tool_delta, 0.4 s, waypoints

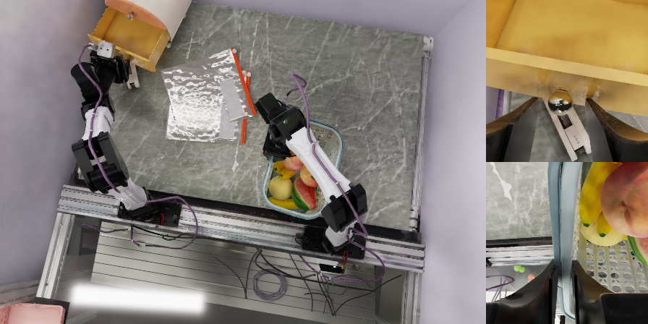R 92 1205 259, -5 100 1, 96 5 -27, 15. L -391 1239 583, 22 31 93, 97 -1 -23, 48. Camera 1371, 0 98 20, 100 0 0

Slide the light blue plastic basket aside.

R546571496494507499485 L499498498500500500502
